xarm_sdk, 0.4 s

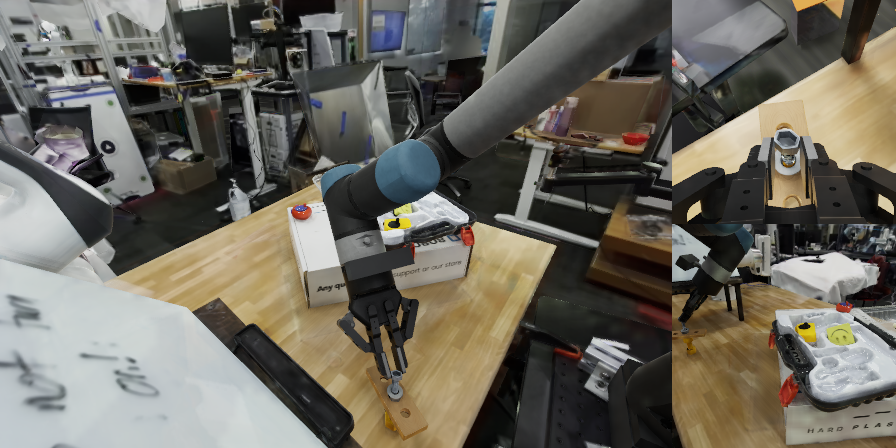R 376 149 136, -52 41 -75, 64 77 -2, 16. Camera 265 450 559, 48 -72 -50, -85 -53 -4
arm.set_servo_cartesian([376.2, 148.7, 136.2, -178.4, -41.4, 139.3])
arm.set_gripper_position(155)

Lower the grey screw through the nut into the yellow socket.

arm.set_servo_cartesian([376.5, 148.7, 132.2, -178.4, -41.5, 139.3])
arm.set_gripper_position(0)
